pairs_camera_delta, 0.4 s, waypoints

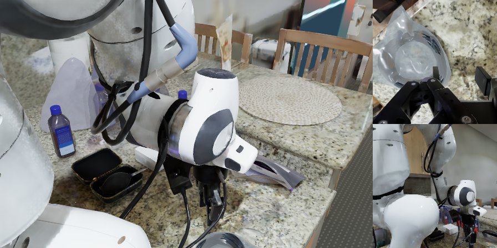R 49 202 743, -1 85 53, -26 -51 82, 52. Camera 659, 0 -85 -52

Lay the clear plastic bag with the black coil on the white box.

position x=+13 y=+17 z=+3 rotation rx=-0.3 ry=-0.4 rz=-0.8 grip=+1
